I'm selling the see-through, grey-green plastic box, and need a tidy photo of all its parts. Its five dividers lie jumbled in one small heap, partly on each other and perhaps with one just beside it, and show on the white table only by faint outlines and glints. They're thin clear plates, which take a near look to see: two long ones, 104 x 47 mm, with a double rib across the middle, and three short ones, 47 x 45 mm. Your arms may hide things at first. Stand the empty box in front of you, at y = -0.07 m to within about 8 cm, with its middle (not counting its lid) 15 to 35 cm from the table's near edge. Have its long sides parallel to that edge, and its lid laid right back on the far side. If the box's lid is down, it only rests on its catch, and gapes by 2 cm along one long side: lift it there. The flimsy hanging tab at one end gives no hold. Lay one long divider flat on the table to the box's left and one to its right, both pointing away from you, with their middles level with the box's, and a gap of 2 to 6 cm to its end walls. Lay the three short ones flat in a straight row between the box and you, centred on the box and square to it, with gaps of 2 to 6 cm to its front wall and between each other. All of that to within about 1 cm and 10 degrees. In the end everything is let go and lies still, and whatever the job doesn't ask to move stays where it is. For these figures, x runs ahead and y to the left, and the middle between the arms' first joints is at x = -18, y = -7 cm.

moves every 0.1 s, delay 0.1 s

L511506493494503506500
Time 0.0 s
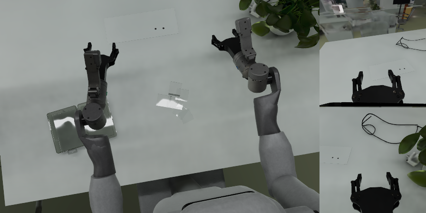C583 R561756350474558578595502530073e594718219 L453731330500530596600501500072e463722188

L521511487488507511500
L531513482485511515500
L535514480484514517500
L538514480484516516500
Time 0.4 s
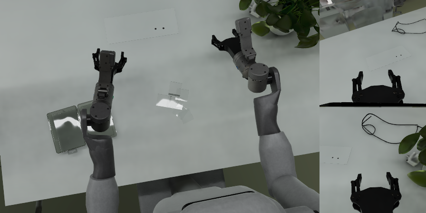C583 R561756350474558578595502530073e594718219 L463738323505550587597518484072e457720189

L537514480484517515500
L537514480484519514500
L536513480485520514500
L535513480486521513500
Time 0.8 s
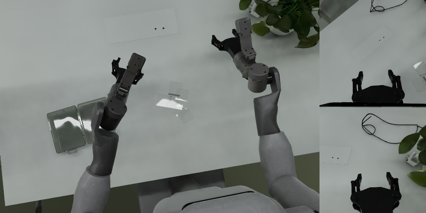C583 R561756350474558578595502530073e594718219 L477744315512569572586528458072e446716195

L536514480486522512500
L533516480486522511500
L533516481486523509500
L532516481487524508500
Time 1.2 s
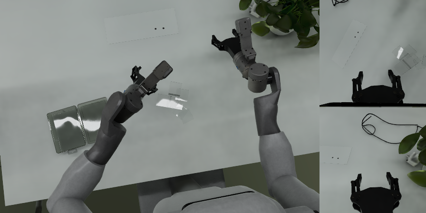C583 R561756350474558578595502530073e594718219 L492751305521584550564527428072e436707208

L531515481488524506500
L532516480488525504500
L532516481488525503500
L533516481489525501500
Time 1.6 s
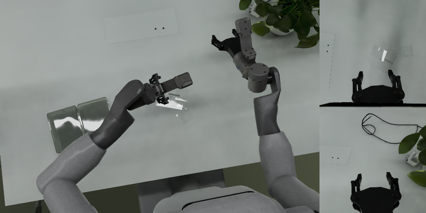C583 R561756350474558578595502530073e594718219 L508759295529593521528512405072e435697224

L532515481490525499500
L524512485492519499500
L516509491494512499500
L508505496497506500500
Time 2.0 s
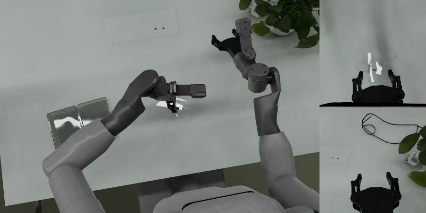C583 R561756350474558578595502530073e594718219 L518764289534594501501500400072e439693232

L502502499e500495505
Le498495503
L498500501
hold
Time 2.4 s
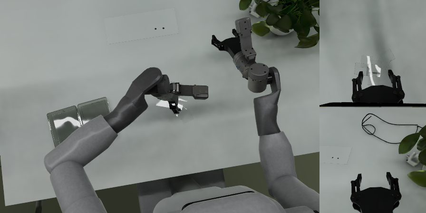C583 R561756350474558578595502530073e594718219 L519764288534594499499500400072e440692234

hold
hold
L499502503504511502485
L499504505508523504485
L499505505509528506491
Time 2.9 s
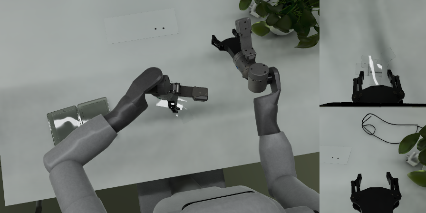C583 R561756350474558578595502530073e594718219 L519765289532595499483505402059e440690236

L499505505509528507500
L499505505508528506500e505477519
L499505505507528506500e506475519
L496505507507529507500
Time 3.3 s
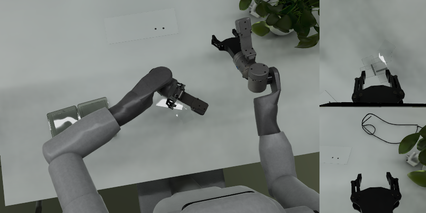C583 R561756350474558578595502530073e594718219 L518767291523597500444513418059e442684242

L498505506506529507500
L498505505505528507500
L498505505505528506500
L498506506504529506500e514480515
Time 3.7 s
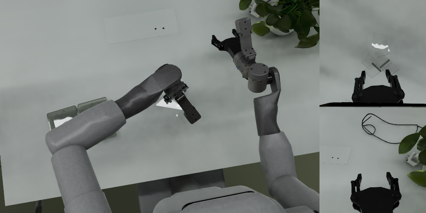C583 R561756350474558578595502530073e594718219 L517769293514599500414512450058e447677248

L499506506503529506500e517479516
L497504508504529507500
L497505506503529507500
L499505505501529506500
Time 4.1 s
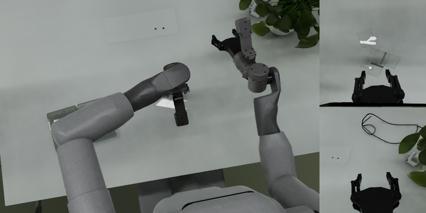C583 R561756350474558578595502530073e594718219 L517772295505600500401505491058e453672252

L499505506501529506500
L499503504501516504500
L500501501500504501500
hold
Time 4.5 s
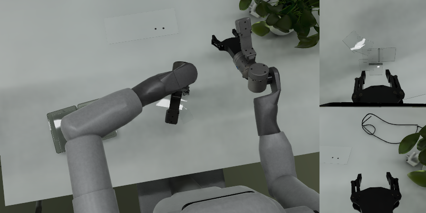C583 R561756350474558578595502530073e594718219 L517773297500600500401500515058e457670254

hold
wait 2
L499508500
L499516499
L498521496
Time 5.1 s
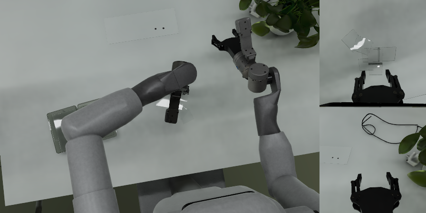C583 R561756350474558578595502530073e594718219 L516775297500600501401500516058e458671254

L499520496
L499514497
L500508498
L501504499
